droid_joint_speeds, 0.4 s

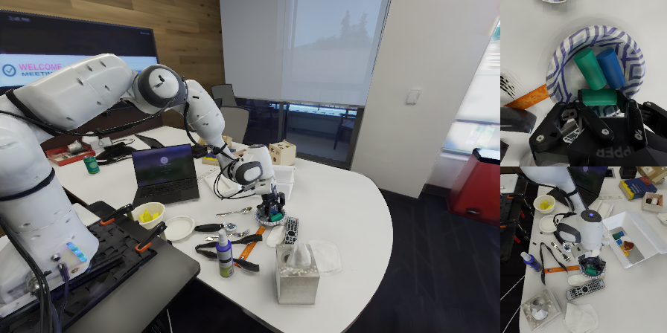R joints -11 66 -18 -91 9 162 89, 592 -348 37, 4 -25 -97, 90 -41 15, 59. Camera -55 -627 654, 75 47 -46, 52 -85 -2

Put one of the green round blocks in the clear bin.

[0.17, -0.47, -0.10, -0.27, 0.04, -0.12, 0.18, 0.78]
